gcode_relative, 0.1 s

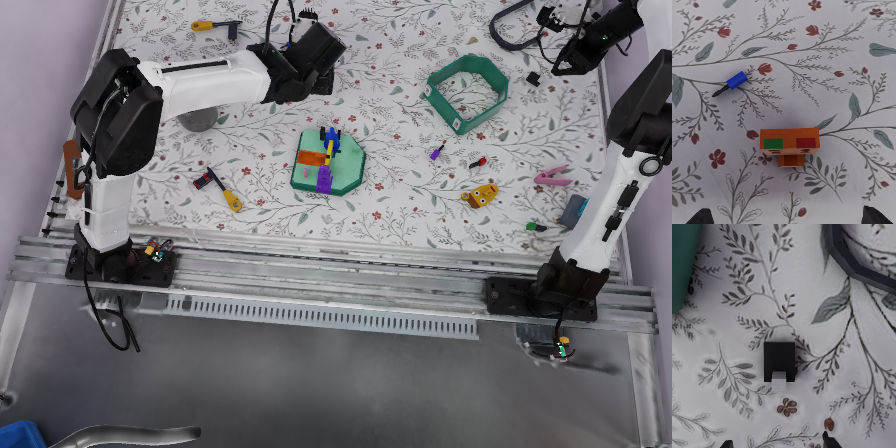R 482 -444 82, 14 22 -97, 84 -54 0, 42. L 420 81 89, 71 1 -71, -3 -100 -5, 71. Camera -154 -21 854, 31 2 -95, 8 -100 1

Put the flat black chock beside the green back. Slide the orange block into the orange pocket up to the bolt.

T1 G91 G1 X1.2 Y0.7 Z-0.3 A0.1 B-0.3 C0.0 S42.6
T2 G91 G1 X0.5 Y-0.2 Z0.3 A-0.2 B0.0 C0.1 S71.7
